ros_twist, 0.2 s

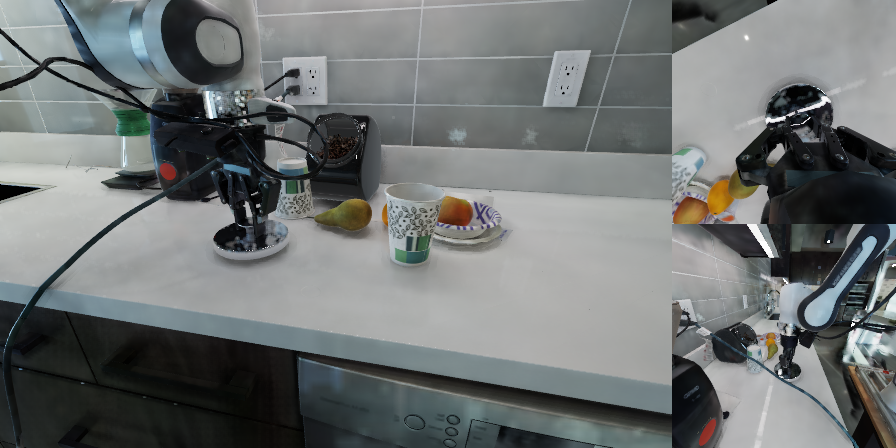R 470 1 39, 1 0 -100, 17 99 0, 41. Camera 61 -342 275, 83 37 -42, 40 -92 -1

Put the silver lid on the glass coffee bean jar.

twist: {linear: {x: 0.058, y: -0.054, z: 0.209}, angular: {x: 0.04, y: -0.53, z: -0.01}}
gripper: {position: 0.001}
